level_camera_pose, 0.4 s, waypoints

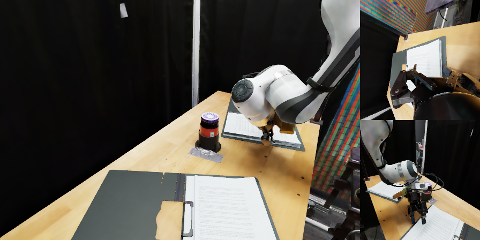R 377 426 650, 59 67 44, -24 67 -70, 88. Camera 474, 0 50 87, 100 1 0
R594607413559567544476567430088

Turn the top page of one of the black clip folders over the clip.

hold
